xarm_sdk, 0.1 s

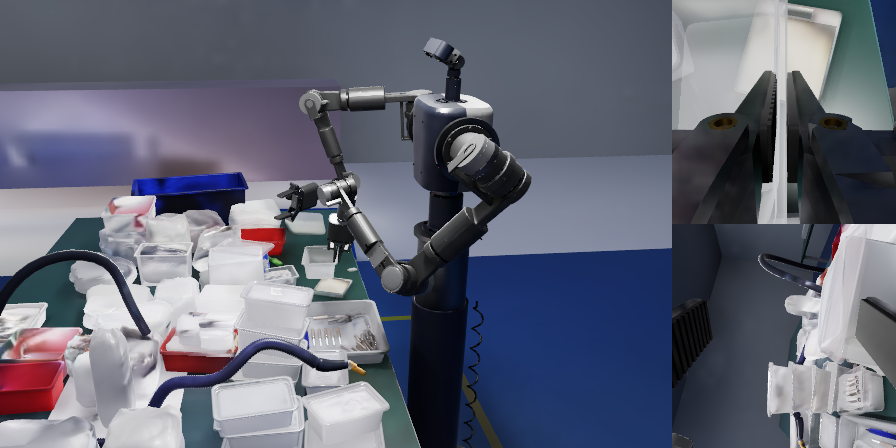R 504 -247 286, 68 74 1, 14 -12 -98, 74. L 319 -113 153, 6 -51 -86, -98 14 -15, 5. Camera 523 1775 962, -10 -93 -34, -99 11 0
right.set_servo_cartesian([504.2, -246.7, 285.7, -89.4, -10.6, -42.8])
right.set_gripper_position(838)
left.set_servo_cartesian([319.4, -112.7, 153.2, -170.4, -29.4, -102.6])
left.set_gripper_position(52)

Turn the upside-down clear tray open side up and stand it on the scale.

right.set_servo_cartesian([506.5, -247.9, 287.0, -89.5, -10.5, -42.6])
right.set_gripper_position(849)
left.set_servo_cartesian([285.3, -156.9, 110.3, -169.8, -29.2, -104.9])
left.set_gripper_position(0)
